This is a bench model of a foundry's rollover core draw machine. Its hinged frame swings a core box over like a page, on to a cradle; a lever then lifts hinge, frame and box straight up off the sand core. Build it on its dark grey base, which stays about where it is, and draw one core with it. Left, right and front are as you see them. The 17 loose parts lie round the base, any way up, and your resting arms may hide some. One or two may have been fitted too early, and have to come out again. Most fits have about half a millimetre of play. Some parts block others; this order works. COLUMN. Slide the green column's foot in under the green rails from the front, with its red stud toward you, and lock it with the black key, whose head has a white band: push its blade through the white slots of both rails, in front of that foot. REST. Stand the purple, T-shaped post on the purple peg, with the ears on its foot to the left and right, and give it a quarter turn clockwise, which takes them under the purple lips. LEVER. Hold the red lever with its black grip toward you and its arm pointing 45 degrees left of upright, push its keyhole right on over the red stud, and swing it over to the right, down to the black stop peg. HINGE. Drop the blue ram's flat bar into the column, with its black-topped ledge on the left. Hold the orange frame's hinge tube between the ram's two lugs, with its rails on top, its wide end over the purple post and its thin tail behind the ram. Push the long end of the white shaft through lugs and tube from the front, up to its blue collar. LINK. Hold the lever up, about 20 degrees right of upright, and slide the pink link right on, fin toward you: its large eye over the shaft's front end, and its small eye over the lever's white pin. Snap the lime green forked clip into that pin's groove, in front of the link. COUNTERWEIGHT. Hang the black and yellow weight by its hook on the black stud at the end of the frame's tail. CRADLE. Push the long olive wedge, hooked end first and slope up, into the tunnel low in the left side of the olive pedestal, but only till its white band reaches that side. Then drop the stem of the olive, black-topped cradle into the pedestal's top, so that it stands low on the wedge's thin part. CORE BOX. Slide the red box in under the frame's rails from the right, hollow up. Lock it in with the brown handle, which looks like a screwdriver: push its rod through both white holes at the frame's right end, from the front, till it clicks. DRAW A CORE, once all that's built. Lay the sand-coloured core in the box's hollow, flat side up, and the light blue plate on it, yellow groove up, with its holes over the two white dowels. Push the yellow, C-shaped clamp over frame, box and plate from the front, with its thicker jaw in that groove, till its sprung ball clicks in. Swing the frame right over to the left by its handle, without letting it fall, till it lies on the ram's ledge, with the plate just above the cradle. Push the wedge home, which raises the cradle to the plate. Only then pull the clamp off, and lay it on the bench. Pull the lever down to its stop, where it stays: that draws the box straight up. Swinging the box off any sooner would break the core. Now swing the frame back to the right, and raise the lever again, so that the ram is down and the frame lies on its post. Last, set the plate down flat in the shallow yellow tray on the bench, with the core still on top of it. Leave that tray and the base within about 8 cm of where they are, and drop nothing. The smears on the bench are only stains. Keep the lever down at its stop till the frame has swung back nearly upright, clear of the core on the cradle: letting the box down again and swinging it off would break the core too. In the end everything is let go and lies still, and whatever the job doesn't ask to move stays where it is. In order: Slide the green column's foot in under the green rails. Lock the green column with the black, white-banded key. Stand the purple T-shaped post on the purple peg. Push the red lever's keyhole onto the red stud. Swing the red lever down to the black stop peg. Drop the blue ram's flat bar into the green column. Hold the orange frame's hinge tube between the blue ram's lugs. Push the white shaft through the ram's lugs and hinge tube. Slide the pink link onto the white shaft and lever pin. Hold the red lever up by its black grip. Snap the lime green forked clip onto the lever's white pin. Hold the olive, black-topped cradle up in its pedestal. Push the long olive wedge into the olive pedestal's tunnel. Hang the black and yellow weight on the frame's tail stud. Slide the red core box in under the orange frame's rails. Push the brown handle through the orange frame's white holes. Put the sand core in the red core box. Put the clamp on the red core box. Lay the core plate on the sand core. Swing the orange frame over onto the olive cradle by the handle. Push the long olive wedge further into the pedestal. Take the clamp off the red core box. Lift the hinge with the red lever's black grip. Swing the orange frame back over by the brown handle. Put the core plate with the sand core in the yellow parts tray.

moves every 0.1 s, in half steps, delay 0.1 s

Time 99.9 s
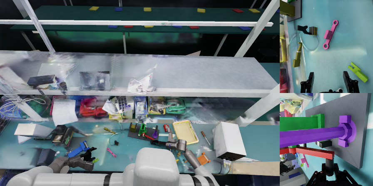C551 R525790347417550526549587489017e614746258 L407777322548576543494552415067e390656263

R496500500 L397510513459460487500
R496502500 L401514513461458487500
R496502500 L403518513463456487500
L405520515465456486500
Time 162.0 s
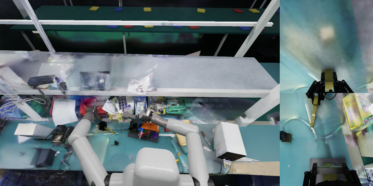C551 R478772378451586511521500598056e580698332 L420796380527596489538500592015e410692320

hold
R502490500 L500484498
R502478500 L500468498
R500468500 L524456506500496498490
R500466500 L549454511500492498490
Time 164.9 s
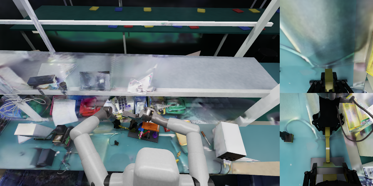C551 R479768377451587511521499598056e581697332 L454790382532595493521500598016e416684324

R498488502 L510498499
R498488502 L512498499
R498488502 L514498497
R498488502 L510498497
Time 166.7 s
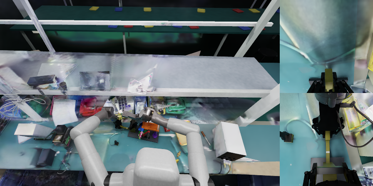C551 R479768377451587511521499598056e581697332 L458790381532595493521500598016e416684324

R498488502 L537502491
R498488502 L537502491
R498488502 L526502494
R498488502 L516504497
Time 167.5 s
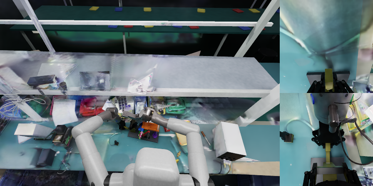C551 R479768377451587511521499598056e580697332 L466790380532595493521500598016e418683325

R498488502
R498488502
R498488502
R498488502
R498488502
R498488502
R498488502
R498488502
R498488502
R498494504500502500490 L500502500500502500514
R498500504498502498490 L500502500500502500509
R498506502 L500500500500500500506
R498510502
R498508502
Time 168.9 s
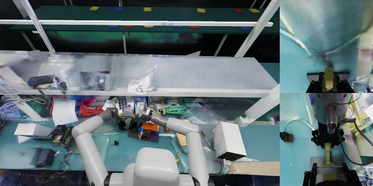C551 R479769377452587510521500598056e580697332 L466790380532595493521500598024e418683325

R500504502
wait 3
R500498502
R500494502
R500492502
R500490500
R502490500502500502490
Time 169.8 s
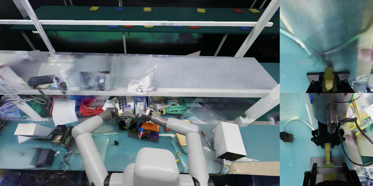C551 R479769377452587510521500598056e580697332 L466790380532595493521500598024e418683325

R504492502502500504490
R502496500
R502498500502502500490
R502500502500502498490
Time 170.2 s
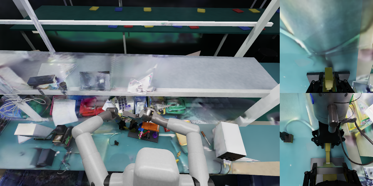C551 R479769377451587512521499598056e581697332 L466790380532595493521500598024e418683325

R500500506496500500490
R500504504
R498508500
R498506502
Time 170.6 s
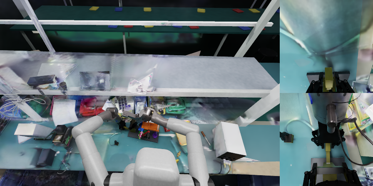C551 R479769377451587510521501598056e580697332 L466790380532595493521500598024e418683325

R500504502
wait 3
R500488502
R500476502502502502490
R500478502
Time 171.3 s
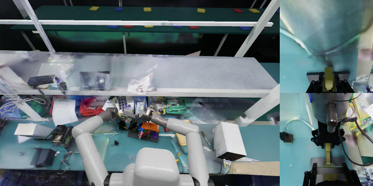C551 R479769377451587511522500598056e580697332 L466790380532595493521500598024e418683325

R498486502
R498492500
R498492500
R498492502
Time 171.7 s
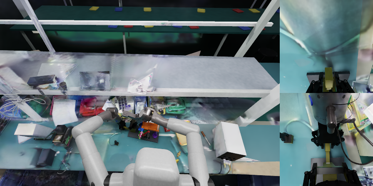C551 R479768377451587511522500598056e581697332 L466790380532595493521500598024e418683325

R498492502
R498494500
R498494500
R498496502
hold
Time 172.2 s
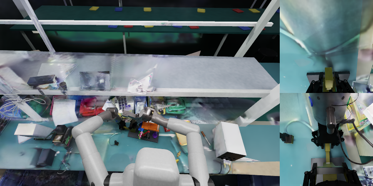C551 R479767377451586511522500598056e581697332 L466790380532595493521500598024e418683325

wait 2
R498508500500498498490
R500518500502498496490
R500524500
R500526500
R500526500
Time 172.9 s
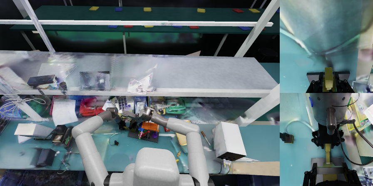C551 R478767377451587510522500598056e580697332 L466790380532595493521500598024e418683325

R500526502
R502524500
R502524500
R502524500
R502524500
R502524500
R502524500
R502524500
R504524500
R504522500
R504522500
R504522500
R504516500500498498514 L492478503
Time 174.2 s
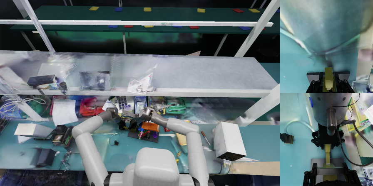C551 R478768378451587511522500598056e580697332 L466790380532595493521500598024e417682325

R504510500500498498510 L484456503
R504510500502500496508 L450444505
R504508494 L422442503
R515480485 L390452502
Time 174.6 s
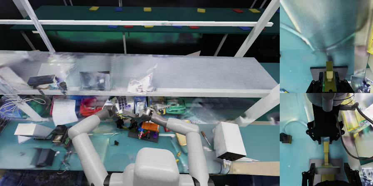C551 R478768379451587512521499598065e581696332 L457780380532594493522500598024e413679321

R525450478498500500500 L378458501
R486452447501502512488 L398472499
R448472411503504520488 L428480501
R425514375499500520479 L466490500
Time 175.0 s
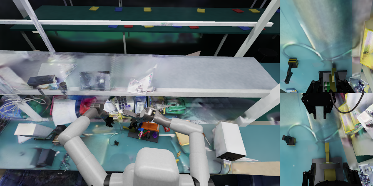C551 R475759371446582516525497597055e585700331 L438774379532594493522500598024e406676316

R423538375499500520485 L486498501
R430562383497500520482
R434574388497498518489
R456570419499498510493
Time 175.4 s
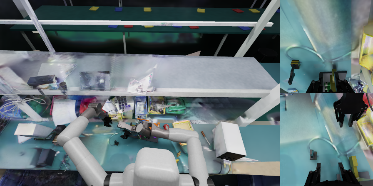C551 R461767352434573521528498596034e584715327 L437773380532595493521500598024e405676315

R471558436496498506500
R488532467
R496518476
R499508486
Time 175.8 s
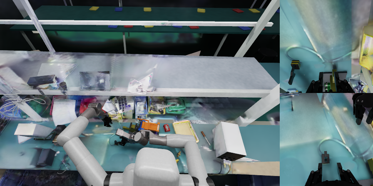C551 R458773346432571520528500596032e582722324 L436774380532595493521500598024e405676315

R499506488
R499506490
R500504494
R500502496
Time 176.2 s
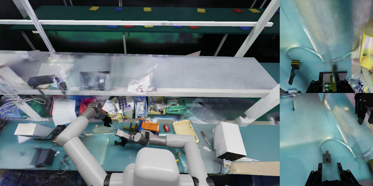C551 R457774345432571519527500596032e582722324 L436774379532595493521500598024e405676315

hold
hold
R490512501
R480522503
R472532508500500502500
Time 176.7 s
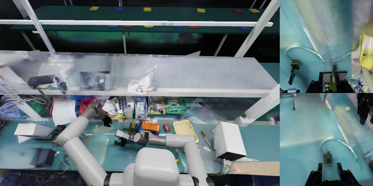C551 R456776344432571519526500596032e580723324 L436774379532595493521500598024e405676315

R469534510
R473534510
R474528508
R486516507502502500469
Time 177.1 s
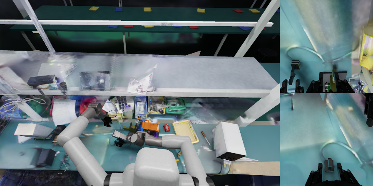C551 R450782346431570519526500596032e575724323 L436774379532595493521500598024e405676315

R496506504500502500468
R500500504500500500480
R500500504500500500494
R500500504500500500494
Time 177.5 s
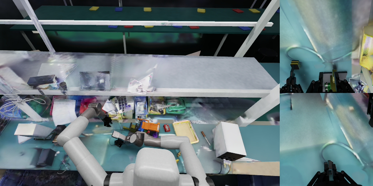C551 R449783346432570519526500596007e573725323 L436774379532595493521500598024e405676315

R500500504500502500494
hold
hold
hold
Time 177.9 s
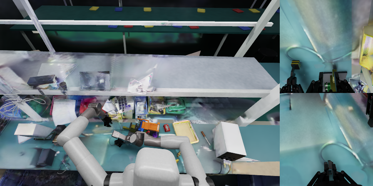C551 R449783346432570519527500596007e574724323 L436774379532595493521500598024e405676315

hold
R500478500
R500456500
R510424523
R526408550502498502494
R546404581504498500494
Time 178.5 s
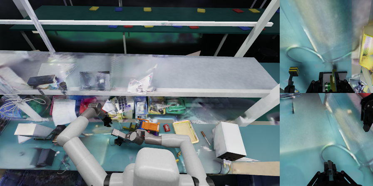C551 R452772349432571518526501597007e576719325 L436774379532595493521500598024e405676315

R559406594504498500494
R569414603504498500494e549440517
R576422609e547444511
R586436608504500500494
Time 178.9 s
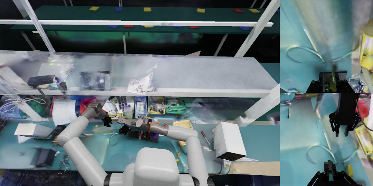C551 R464756366432572515522501597007e585708329 L436774379532595493521500598024e405676315

R594444606504498500494
R599462599
R601476593504500500494
R581490567
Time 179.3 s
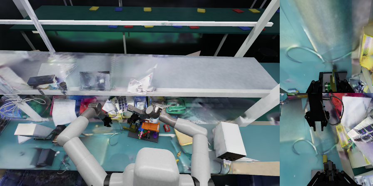C551 R482748384431571513519500598007e593699329 L436774379532595493521500598024e405676315

R564498550
R529500520e510504495
R513500511e502508498
hold
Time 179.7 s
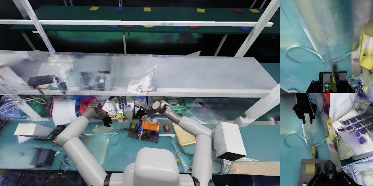C551 R489748390431571515520499598007e597697328 L436774379532595493521500598024e405676315

hold
R500496502
hold
hold
hold
